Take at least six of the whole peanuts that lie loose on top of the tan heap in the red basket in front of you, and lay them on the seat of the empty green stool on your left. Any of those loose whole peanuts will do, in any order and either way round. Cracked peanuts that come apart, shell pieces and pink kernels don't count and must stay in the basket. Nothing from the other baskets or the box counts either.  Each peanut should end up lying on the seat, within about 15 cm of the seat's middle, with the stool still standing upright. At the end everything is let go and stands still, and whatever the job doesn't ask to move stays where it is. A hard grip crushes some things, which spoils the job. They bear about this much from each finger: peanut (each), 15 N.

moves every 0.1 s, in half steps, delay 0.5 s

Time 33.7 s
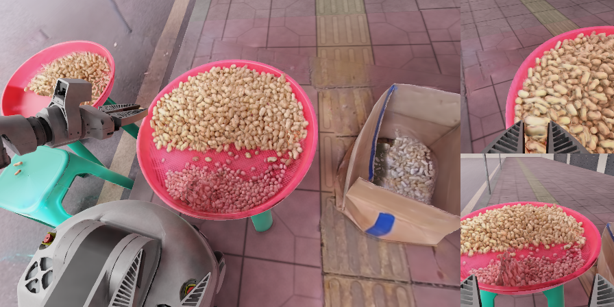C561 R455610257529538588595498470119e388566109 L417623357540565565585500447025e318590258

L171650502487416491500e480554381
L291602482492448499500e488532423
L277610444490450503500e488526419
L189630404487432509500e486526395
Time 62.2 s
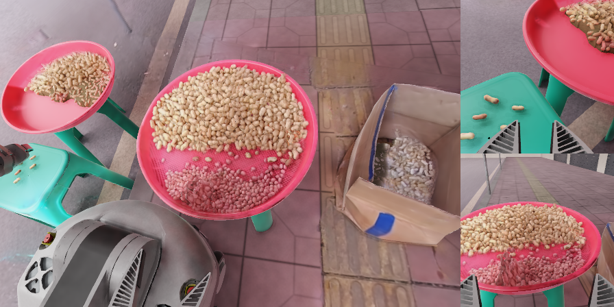C561 R455610257529538588595498470119e388566109 L292655351451569553573500568034e326606224

L788440628515554484500e523472574
L689454582511536491500e515480551
L716442569511542491500e520474556
L810420566513562493500e530458577
L735438543511546493500e524466558
L713444517510542499500e522462556
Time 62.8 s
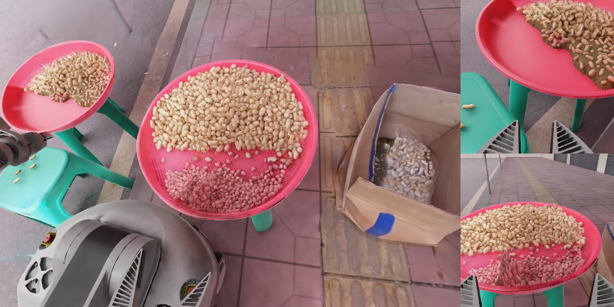C561 R455610257529538588595498470119e388566109 L311652361461569561581495558034e327604228

L776440491511558505500e529446571
L700454488508542503500e523458552
L649470481509536507500e518460544
L677484458507544513500e523450550
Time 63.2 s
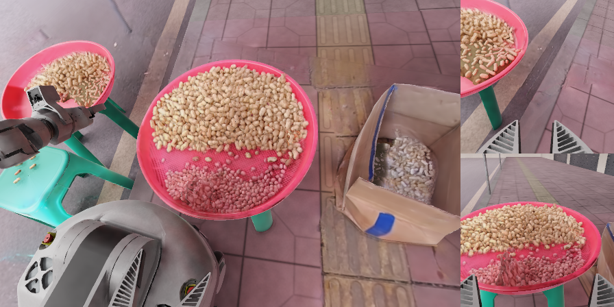C561 R455610257529538588595498470119e388566109 L371637377494565576597485520034e333597242

L672492449508546515500e527442550
L605500467507532513500e518454538
L555506483503518510500e510472523
L520504496500506504500e507486509
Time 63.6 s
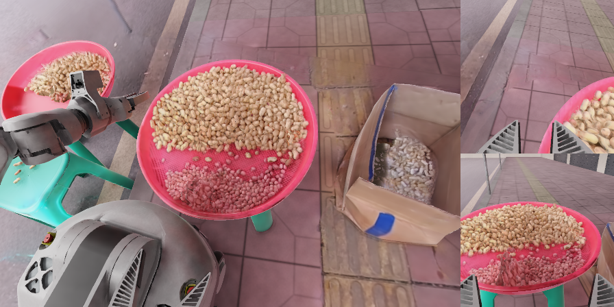C561 R455610257529538588595498470119e388566109 L413628375516560578599488488034e338589253

L508502499
L504502498
hold
hold
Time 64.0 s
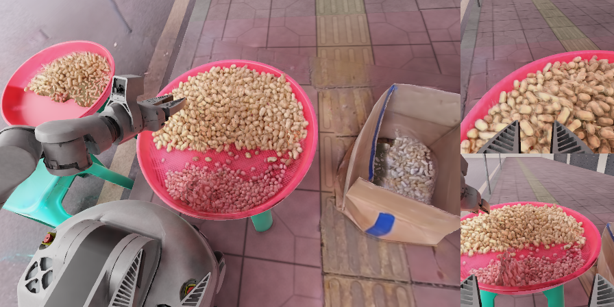C561 R455610257529538588595498470119e388566109 L441627367531559575593499462034e342581260

L504502498
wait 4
L507512513500500500494
L513520525500500500494
L511516531
L511508527
L508502517
L505502514e502474520
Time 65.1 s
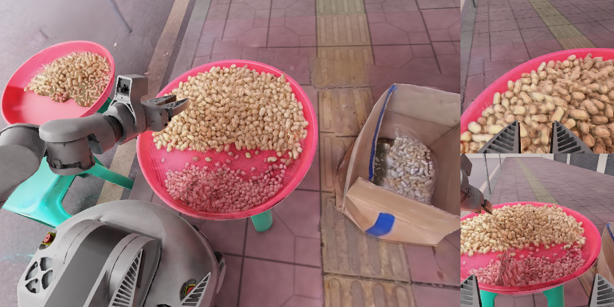C561 R455610257529538588595498470119e388566109 L443628366531559574592500461034e342579261

L505504514e502472520
L492502525
L498500518
L505502510
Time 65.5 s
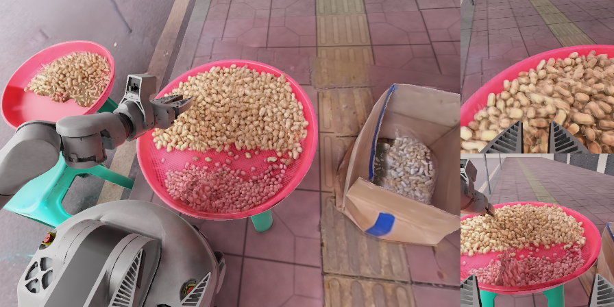C561 R455610257529538588595498470119e388566109 L445632371532560574592500461028e345573265

L507504509
L505504510
L503500508
L500498504
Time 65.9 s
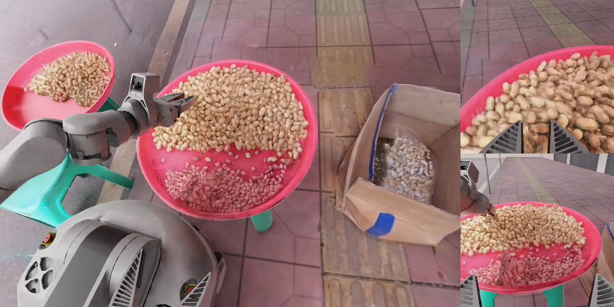C561 R455610257529538588595498470119e388566109 L446633373531559574592501461028e346569267

Le497492506
Le497492506
L495498507
L496498504
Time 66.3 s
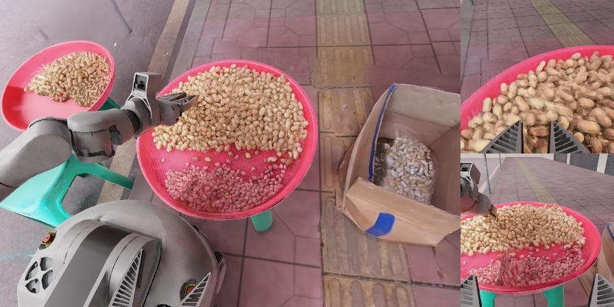C561 R455610257529538588595498470119e388566109 L447635375532559574592500461028e348566268

hold
hold
hold
hold
